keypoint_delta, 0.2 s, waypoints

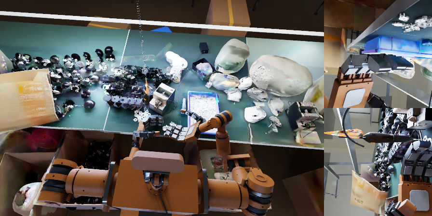R 131 1053 568, -71 -44 55, 70 -51 50, 114, tips -130 -32 146, -227 -161 107, -204 -194 104, -175 -220 94. L 0 1145 503, 94 -15 -30, 31 76 57, 111, tips -132 43 140, -204 168 110, -179 197 109, -150 222 99. Camera 1269, 2 86 52, 100 -2 0

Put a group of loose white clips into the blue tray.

R510498498504499514510499504t500499500i500500500m500500499r500500500 L500500500498497497501504503i500500500m500500499r500500500
